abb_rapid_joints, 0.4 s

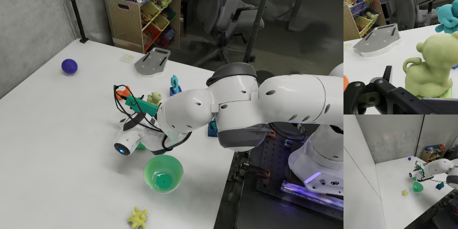R joints 29 80 -29 -72 -52 114 -25, 682 -146 86, 10 -97 -20, -97 -5 -24, 88. Camera 312 545 889, 24 -61 -76, -93 -36 0
MoveAbsJ [28.9,80.1,-29.2,-71.9,-52.0,113.8,-25.5], vmax, fine, tool0;
g_MoveTo 87.7;

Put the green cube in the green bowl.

MoveAbsJ [30.9,67.6,-26.6,-82.5,-50.6,117.4,-31.0], vmax, fine, tool0;
g_MoveTo 87.8;
